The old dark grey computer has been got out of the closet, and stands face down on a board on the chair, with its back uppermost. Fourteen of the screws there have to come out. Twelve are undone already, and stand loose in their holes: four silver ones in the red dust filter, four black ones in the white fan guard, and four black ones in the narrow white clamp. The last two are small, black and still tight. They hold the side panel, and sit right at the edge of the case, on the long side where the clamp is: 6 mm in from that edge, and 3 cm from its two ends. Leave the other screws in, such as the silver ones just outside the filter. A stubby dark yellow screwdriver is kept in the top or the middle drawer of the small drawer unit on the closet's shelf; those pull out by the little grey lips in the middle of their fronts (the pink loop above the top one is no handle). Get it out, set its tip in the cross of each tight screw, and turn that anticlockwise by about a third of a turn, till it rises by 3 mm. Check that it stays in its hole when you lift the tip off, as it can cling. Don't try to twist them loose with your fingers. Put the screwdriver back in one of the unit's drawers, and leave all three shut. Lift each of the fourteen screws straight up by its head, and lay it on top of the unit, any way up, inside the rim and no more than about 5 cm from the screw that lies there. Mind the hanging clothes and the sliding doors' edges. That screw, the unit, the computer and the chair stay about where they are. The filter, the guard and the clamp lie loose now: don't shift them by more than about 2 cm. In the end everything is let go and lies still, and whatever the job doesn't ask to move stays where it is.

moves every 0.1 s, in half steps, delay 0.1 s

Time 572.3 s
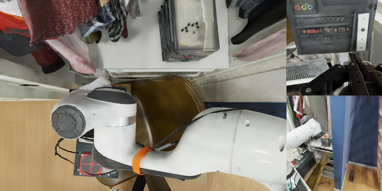C585 R476690256500598521401497512005e573570204

R609404478504500484496
R612390492504500484496
R624380501505500482496e544382403
R629378511505500482496e539386399
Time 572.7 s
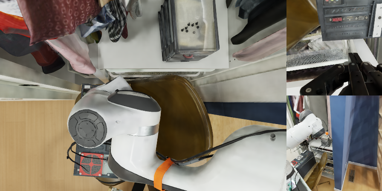C585 R489676258503597524401499514005e582559194

R627382515505502482496
R621388521504502484496
R617392526502502484496
R611394534502500484496
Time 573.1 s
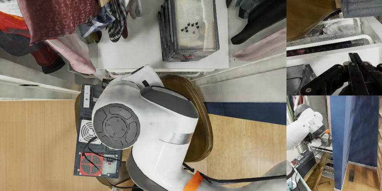C585 R506659265506596527401502517005e589550182

R609396540502500484496
R607402552502502484496
R607404562502502484496
R596420563501502485496
